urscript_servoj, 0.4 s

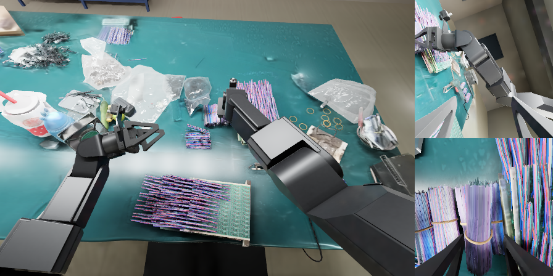R joints -38 -4 35 -41 -25 -28 54, 677 -72 53, 35 -3 -94, -5 -100 2, 48. L joints 1 -21 -7 80 110 -31 -67, 482 153 225, 32 -94 11, -35 -1 94, 67. Torso joints 32. Base. Camera 219 24 651, 50 -1 -87, 2 -100 3
servoj([-0.6659, -0.0715, 0.6052, -0.7119, -0.4360, -0.4951, 0.9407]) # right
rq_move(132) # right
servoj([0.0188, -0.3627, -0.1200, 1.3929, 1.9143, -0.5421, -1.1620]) # left
rq_move(83) # left
set_torso([0.032])
set_base([0.000, 0.000, 0.0000])

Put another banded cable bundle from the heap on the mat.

servoj([-0.6718, -0.0764, 0.6011, -0.6870, -0.4407, -0.4875, 0.9356]) # right
rq_move(153) # right
rq_move(81) # left
set_base([0.000, 0.000, 0.0006])
